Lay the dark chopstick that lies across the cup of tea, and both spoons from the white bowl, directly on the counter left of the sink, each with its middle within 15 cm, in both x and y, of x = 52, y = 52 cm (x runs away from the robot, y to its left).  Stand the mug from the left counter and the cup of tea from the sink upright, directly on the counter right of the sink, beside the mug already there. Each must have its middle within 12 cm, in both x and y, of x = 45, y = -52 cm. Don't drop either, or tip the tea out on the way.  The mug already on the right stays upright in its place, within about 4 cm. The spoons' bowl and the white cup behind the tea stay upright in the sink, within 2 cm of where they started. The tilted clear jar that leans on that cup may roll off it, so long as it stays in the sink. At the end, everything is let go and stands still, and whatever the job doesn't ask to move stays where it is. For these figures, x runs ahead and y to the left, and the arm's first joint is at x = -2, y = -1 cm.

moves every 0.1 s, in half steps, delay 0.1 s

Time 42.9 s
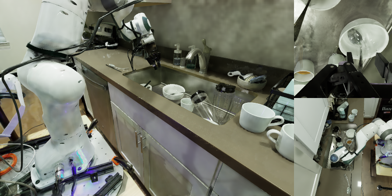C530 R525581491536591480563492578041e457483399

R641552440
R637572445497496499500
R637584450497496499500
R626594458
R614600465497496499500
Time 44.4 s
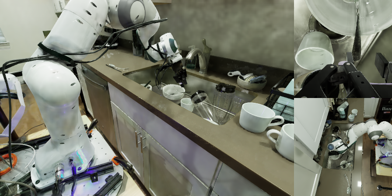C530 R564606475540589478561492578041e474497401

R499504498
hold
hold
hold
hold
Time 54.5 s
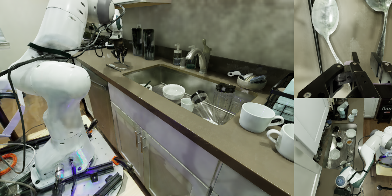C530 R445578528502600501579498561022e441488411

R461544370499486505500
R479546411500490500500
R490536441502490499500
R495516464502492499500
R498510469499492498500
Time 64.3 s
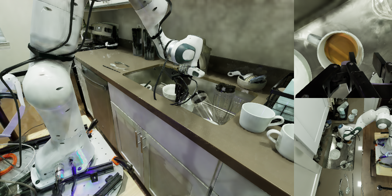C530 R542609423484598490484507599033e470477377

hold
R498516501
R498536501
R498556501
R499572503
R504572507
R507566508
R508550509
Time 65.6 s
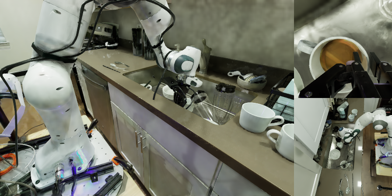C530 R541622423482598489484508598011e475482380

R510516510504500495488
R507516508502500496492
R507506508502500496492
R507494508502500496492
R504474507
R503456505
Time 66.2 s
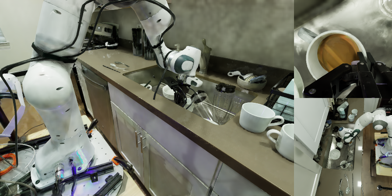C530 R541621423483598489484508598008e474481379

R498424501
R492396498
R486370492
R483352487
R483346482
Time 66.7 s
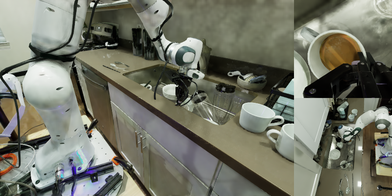C530 R543607423484598490484508598007e469476376

R484348479
R488352475
R490356471
R493362472
R494366473
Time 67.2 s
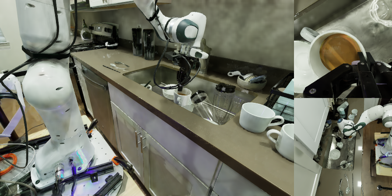C530 R542582420485598489486509599007e459468370

R494384478
R496402481504496502493
R496434489504496502493
R496460493504496502493
R495478496504494502493
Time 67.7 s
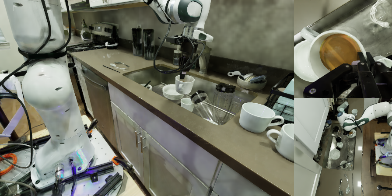C530 R542567417485598489487509599007e453465366

R494486497505494504493
R495486499505494504493
R496486498504494502493
R497486499
R497486502
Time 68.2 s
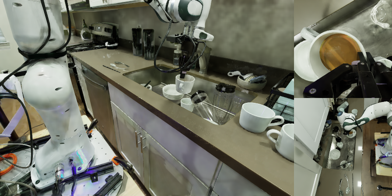C530 R542567416484598489484508598007e453465366

R495490503
R495494503
R497500502
hold
R498504501
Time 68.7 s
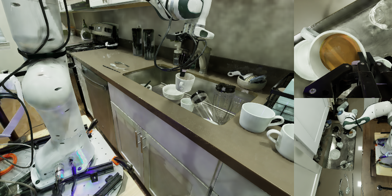C530 R541565417484598490484507598007e452465365

hold
hold
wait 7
R509500483
R514502464
R526502432
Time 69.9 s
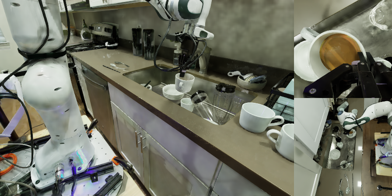C530 R542565415484598490484507599007e453465365

R533502405
R542500379
R546500366
R547498360
R547498360
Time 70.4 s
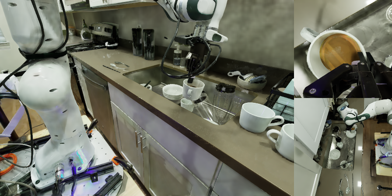C530 R549566395482598491486506599007e454464361

R548500362500496496493
R549500364499496494493
R552504365497496495493
R554506364497496495493
R557510366497494495493
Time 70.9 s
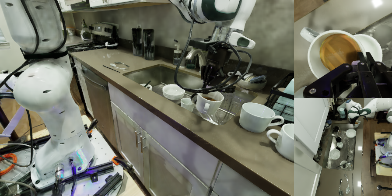C530 R556566369482598493487505599007e455465357

R561514369495494496493
R566516373495494496493
R568518376495494496493
R561526401494494497493
R554534421494496497493
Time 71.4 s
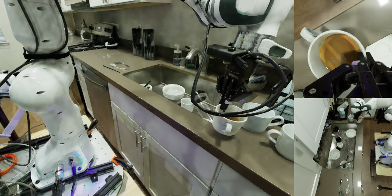C530 R563569346482598493486504599007e460466354

R543534455494496497493
R535530476496494498493
R528522489496494498493
R526514492495496496493
R524514493495496496493
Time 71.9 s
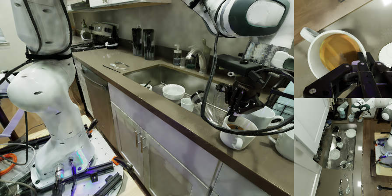C530 R565573341482598492486505599007e464468353

R523516492495496496493
R521518493496496498493
R521520493496496498493
R521522493496496498527
R521522493496496498527
R521522493496496498526
R519518494496496498517
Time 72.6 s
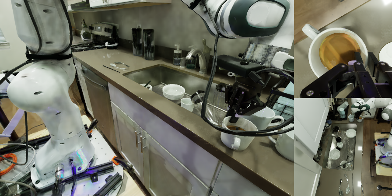C530 R565574341482598492486505599025e464468353

R519516494496496498508
R517512493
R510508494
R506502494
R502498496
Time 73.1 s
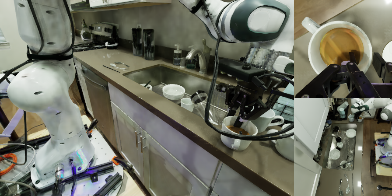C530 R568576340483598491484506599033e466469353

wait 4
R496500500
R496500500
R497500502
R497500502
R497500502
R497476502
R496452500
R493422504
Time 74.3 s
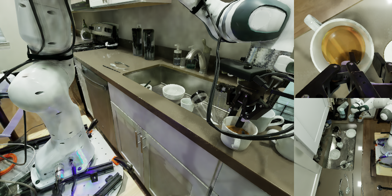C530 R569575340484598490484507598033e465469354

R486402508
R472396520501502502536
R458398531501502502536
R454416536501502502540
R454430536498502501540
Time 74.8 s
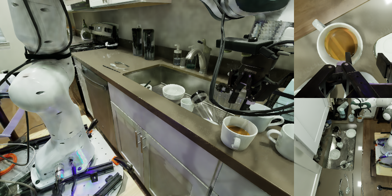C530 R566558343485598491483506598054e460466353

R463458524498504501533
R471478514499504503524
R476494507499506503515
R480500505499506503506
R481500504499506503500
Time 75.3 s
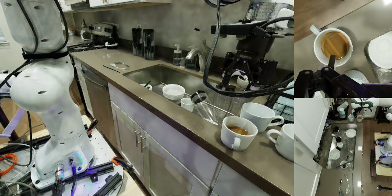C530 R564553346485598491482507598087e456464353

R484498504
R486496503
R489494504
R492496502
R496498500
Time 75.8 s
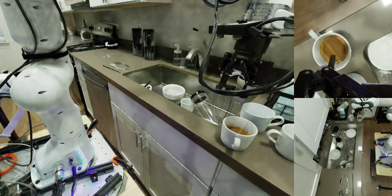C530 R562553346484598491484507599087e455464353

hold
hold
hold
hold
hold
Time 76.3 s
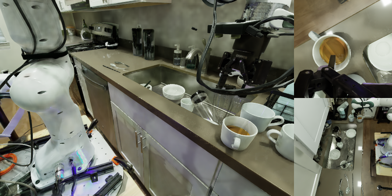C530 R561553346484598491485507599087e454464353

hold
hold
hold
hold
hold
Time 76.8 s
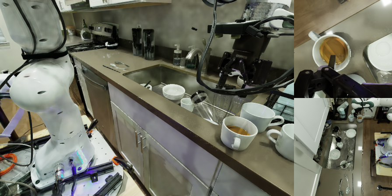C530 R561553346484598491485507599087e454464353

hold
hold
hold
hold
hold
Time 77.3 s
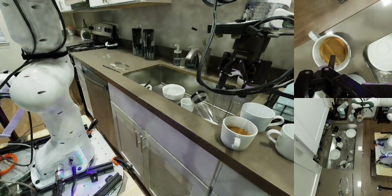C530 R561553346484598491485507599087e454464353

hold
hold
hold
hold
hold
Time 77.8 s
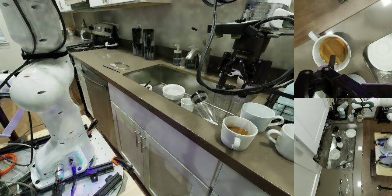C530 R561553346484598491485507599087e454464353

done
